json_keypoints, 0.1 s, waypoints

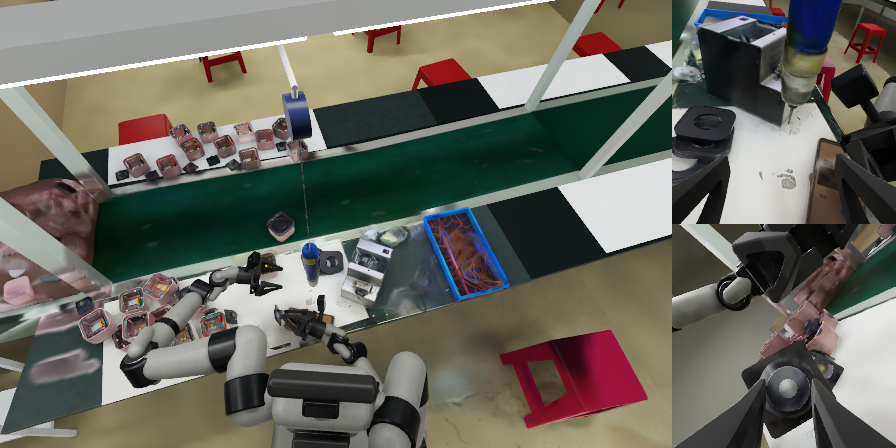R 273 155 112, 27 95 18, 66 -5 -75, 29. L 378 189 167, 11 -96 -24, -97 -16 16, 66. Camera -82 -20 1304, 51 3 -86, 8 -100 2
{"right": {"points": [240.5, 41.6, 91.0, 256.5, 156.3, 131.0, 289.1, 154.1, 93.9]}, "left": {"points": [363.8, 304.1, 196.0, 335.6, 181.8, 173.8, 419.5, 195.3, 159.6]}}

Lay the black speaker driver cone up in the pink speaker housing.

{"right": {"points": [245.6, 29.2, 95.8, 266.5, 143.0, 132.3, 289.9, 141.7, 105.7]}, "left": {"points": [352.6, 303.3, 187.5, 322.1, 180.1, 172.7, 407.1, 192.3, 155.4]}}
